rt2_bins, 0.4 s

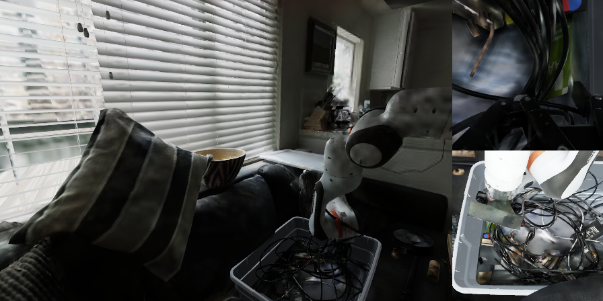R 428 -287 -291, -11 -23 -97, -19 -95 25, 44. Camera 221 693 415, 66 -72 -21, -74 -67 -3

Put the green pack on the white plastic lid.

0 128 128 127 128 128 128 125
